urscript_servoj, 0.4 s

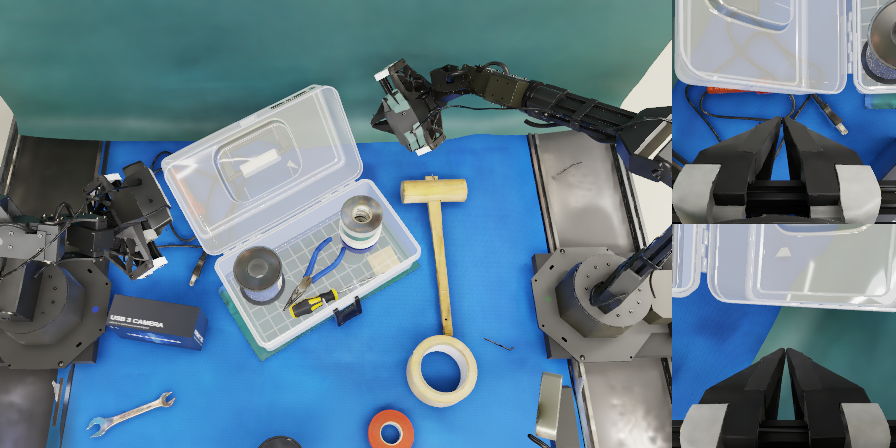R joints -47 5 21 41 35 -119, 289 -95 157, 14 64 -76, 67 50 55, 0. L joints -1 -42 55 37 55 -43, 94 250 184, 48 -39 -79, -83 -49 -26, 0. Camera -282 2 1018, 40 -2 -91, -2 -100 2
servoj([-0.8140, 0.0906, 0.3702, 0.7174, 0.6085, -2.0789]) # right
rq_move(255) # right
servoj([-0.0247, -0.7323, 0.9561, 0.6460, 0.9637, -0.7450]) # left
rq_move(255) # left

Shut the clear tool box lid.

servoj([-0.8365, 0.1435, 0.2827, 0.7468, 0.6557, -2.1605]) # right
servoj([0.0187, -0.7251, 0.9907, 0.6730, 0.9448, -0.7330]) # left
